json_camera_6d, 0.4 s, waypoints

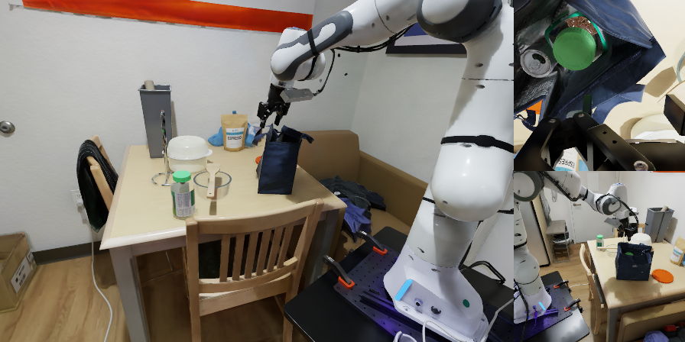R 50 -183 991, -22 77 60, -77 24 -59, 71. Camera 537, 7 -91 -42
{"arm": {"position": [0.050, -0.183, 0.991], "rotation": [0.593, 0.595, -0.542, -0.775, 0.239, -0.586], "gripper": 0.071}}

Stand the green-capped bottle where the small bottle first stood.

{"arm": {"position": [0.105, -0.182, 1.025], "rotation": [0.540, 0.623, -0.566, -0.809, 0.199, -0.553], "gripper": 0.072}}
